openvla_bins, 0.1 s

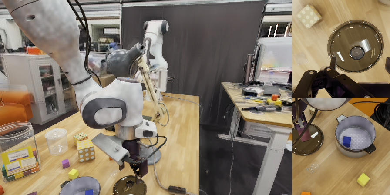R -59 275 568, -3 95 31, -73 -23 64, 82. Camera 504, 2 -95 -31

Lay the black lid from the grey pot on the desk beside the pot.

128 115 124 128 128 128 255
